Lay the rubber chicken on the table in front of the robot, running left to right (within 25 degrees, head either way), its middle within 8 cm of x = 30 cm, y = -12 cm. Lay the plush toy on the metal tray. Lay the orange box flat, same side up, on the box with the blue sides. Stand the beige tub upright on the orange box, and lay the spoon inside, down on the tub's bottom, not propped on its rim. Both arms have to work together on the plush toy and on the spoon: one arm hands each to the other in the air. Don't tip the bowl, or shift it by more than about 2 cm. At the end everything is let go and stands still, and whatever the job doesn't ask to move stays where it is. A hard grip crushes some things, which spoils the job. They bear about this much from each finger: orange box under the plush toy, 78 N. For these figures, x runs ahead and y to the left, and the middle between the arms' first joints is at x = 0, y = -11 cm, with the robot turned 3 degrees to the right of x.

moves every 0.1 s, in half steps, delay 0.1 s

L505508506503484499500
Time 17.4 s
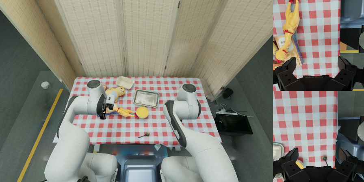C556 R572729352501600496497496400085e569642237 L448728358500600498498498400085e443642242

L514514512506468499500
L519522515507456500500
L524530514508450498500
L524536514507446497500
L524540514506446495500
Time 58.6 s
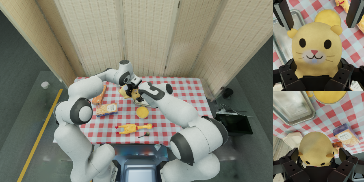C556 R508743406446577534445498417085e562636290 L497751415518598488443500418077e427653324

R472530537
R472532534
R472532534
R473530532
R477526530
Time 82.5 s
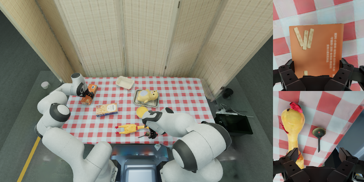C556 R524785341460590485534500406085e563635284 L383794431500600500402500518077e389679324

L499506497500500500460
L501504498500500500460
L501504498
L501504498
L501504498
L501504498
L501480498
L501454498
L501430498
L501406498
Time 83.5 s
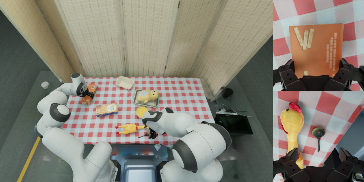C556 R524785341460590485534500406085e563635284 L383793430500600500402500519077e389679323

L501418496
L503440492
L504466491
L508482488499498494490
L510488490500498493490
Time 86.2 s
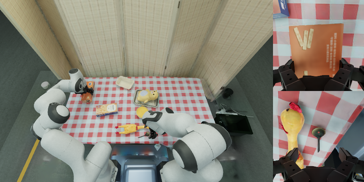C556 R524785341460590485534500406085e563635284 L387779428502600499400502491077e393670319

L558476465502444504490
L567480459502444504490
L572480455502444504490
L577482451501444506490
L580482451501444506490e573432475
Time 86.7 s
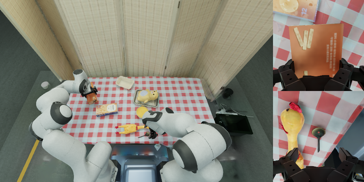C556 R524785341460590485534500406085e563635284 L398776423503600499410502457077e400661316

L575484452501444506490e574436478
L568484455501444506490
L558486458503444507490
L555488460503444507490
L553490462503444507490
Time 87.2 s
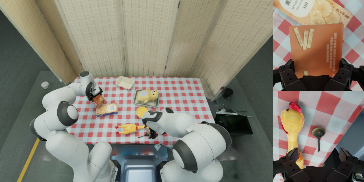C556 R524785341460590485534500406085e563635284 L413774415503600499430501429077e410652313

L555490463501444506490
L557490464502444504490
L557488464504444505490
L557488464504446505490
L558488462503446507490
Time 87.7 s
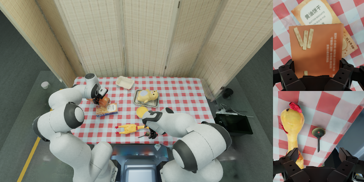C556 R524785341460590485534500406085e563635284 L424773409503600499459500409077e419646310

L559488461503446507490
L561488462503444507490
L561488462504444505490
L559488463504444505490
L540490474504462505490
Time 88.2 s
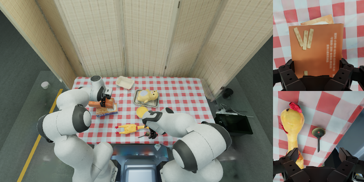C556 R524785341460590485534500406085e563635284 L435771403503600499493499400077e428642307

L533502477504466505490
L528510481502468504490
L526516484503472502490
L520522489502482501490
L512524494503490502490
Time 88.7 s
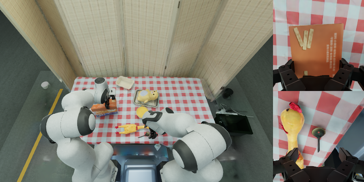C556 R524785341460590485534500406085e563635284 L441772399501600499514499401077e433640305

L506524499503494502490
L503526502
L504528505
L505530506
L507532507
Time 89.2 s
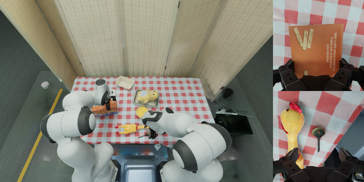C556 R524785341460590485534500406085e563635284 L442774397501600499518499402077e433640305

L507528507
L507524507
L506518509
L504516508
L504514508
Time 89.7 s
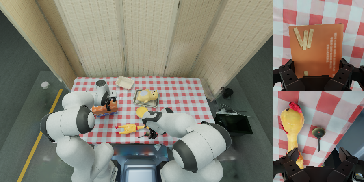C556 R524785341460590485534500406085e563635284 L442777397501600499518499402077e431641307

L504514508
L505512506
L504510505
L502506504
hold
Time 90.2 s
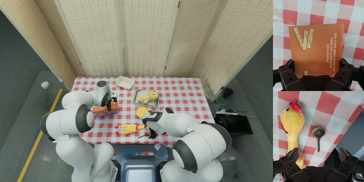C556 R524785341460590485534500406085e563635284 L443778398501600500517500402077e430642308

L498496503
L498494503
L498494503
L498494503
L498494503
L498494503
L497496501
hold
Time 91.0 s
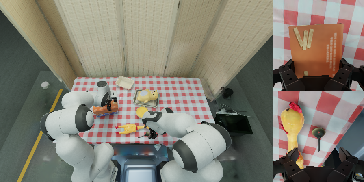C556 R524785341460590485534500406085e563635284 L443779399501600501517501402077e430642308

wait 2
L499504497
L499510494
L499514494
L501520496
L503526495498502499490
L506528495
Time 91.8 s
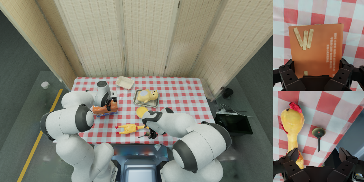C556 R524785341460590485534500406085e563635284 L442779399499600501517501401077e430642308

L508526496
L509522497
L508516498
L509514501
L508512503
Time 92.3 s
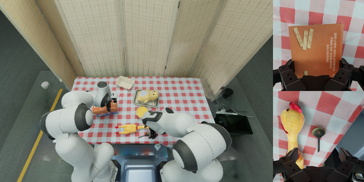C556 R524785341460590485534500406085e563635284 L442781398499600500516500401077e429643310

L508512503
L507512500
L506510499
L503506499
hold
hold
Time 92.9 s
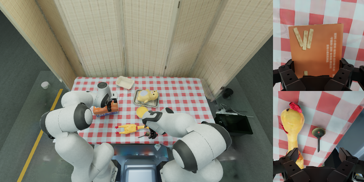C556 R524785341460590485534500406085e563635284 L443782398501600500516500401077e427644311

L500500500500500500514
L500500500500500500508
L500500500500500500508
hold
hold
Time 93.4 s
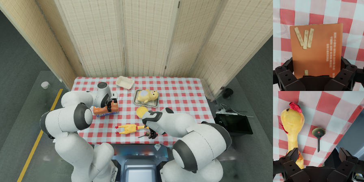C556 R524785341460590485534500406085e563635284 L443782398501600500516500401085e428644311

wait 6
L498492499
L498482499
L498476499
L498468499
L498450499
L498434496
L495420494
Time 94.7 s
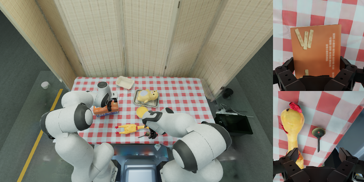C556 R524785341460590485534500406085e563635284 L443780399501600501517501401085e429643309

L492412490
L492430490
L493452485
L497474483
L500488483
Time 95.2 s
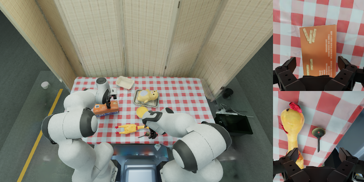C556 R524785341460590485534500406085e563635284 L443770400499600502517502401085e436639303

L500494483495502497500
L500494483495502497500
L500494486
L500494490
L500494493
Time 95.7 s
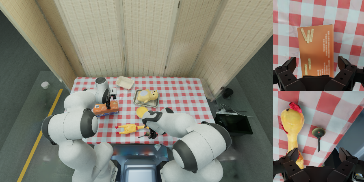C556 R524785341460590485534500406085e563635284 L443769399501600500516500401085e436639302

L499496494
L499498494
L498502496
hold
hold
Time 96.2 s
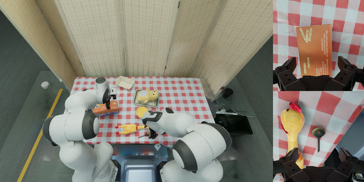C556 R524785341460590485534500406085e563635284 L443768398500600500516500401085e438638301

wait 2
L501500503
L501500503
L502500504
L502500504
L512500532504506498460
L521500561508514498460
L523502565508516498460
